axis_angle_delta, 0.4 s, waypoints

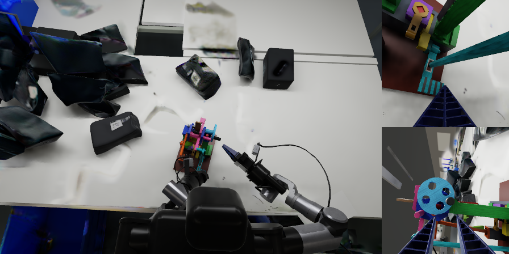R 398 -117 229, 68 73 5, 12 -3 -99, 35. L 307 -26 88, 58 -38 -72, 3 -87 49, 0. Camera 55 48 1298, 38 0 -93, 4 -100 2

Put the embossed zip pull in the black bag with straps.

right position: -0.5 -0.4 -0.3; rotation: -0.23 0.95 0.19 0.3; gripper: 3.6
left position: 0.7 1.6 0.0; rotation: 0.58 -0.73 -0.37 10.6
